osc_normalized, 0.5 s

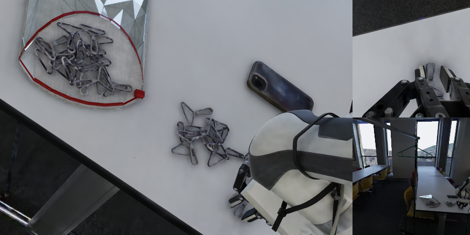R 471 -343 13, 1 0 -100, 79 61 0, 28. Camera 302 210 696, 38 -52 -76, -22 -85 47

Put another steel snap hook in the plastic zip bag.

[-0.003, -0.004, 0.000, 0.000, 0.000, 0.000, 1.00]
